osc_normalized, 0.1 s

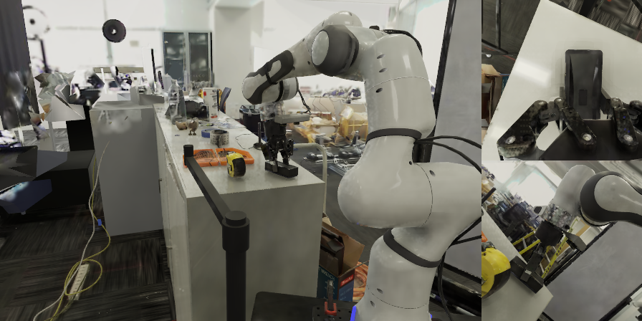R 567 246 26, -22 -19 -96, -74 67 3, 49. Camera -600 208 411, 94 15 -30, 15 -99 0

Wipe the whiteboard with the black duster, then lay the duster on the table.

[0.000, 0.000, 0.000, 0.000, 0.000, 0.000, 0.80]
